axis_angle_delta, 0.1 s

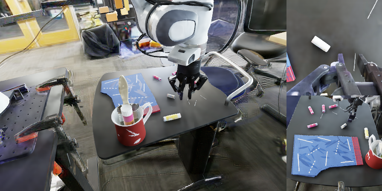R 621 -19 21, -3 1 -100, 97 -23 -3, 28. Camera 355 -441 414, 18 77 -61, 95 -30 -9

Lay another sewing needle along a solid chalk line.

position: 1.0 -0.1 -1.2; rotation: -0.24 -0.97 0.04 1.3; gripper: 2.8
